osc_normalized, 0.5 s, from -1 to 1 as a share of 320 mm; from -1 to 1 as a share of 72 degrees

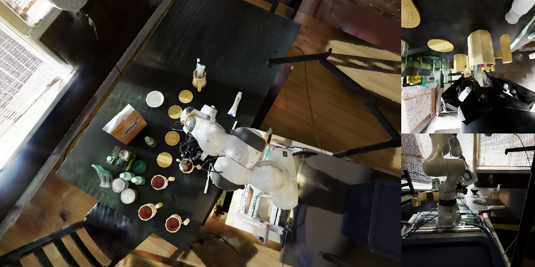R 448 36 131, 16 85 -50, -97 22 6, 32. Camera 321 139 1337, 8 -23 -97, -95 -32 0

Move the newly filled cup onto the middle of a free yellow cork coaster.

[-0.066, -0.083, 0.074, -0.070, 0.008, -0.183, 0.19]
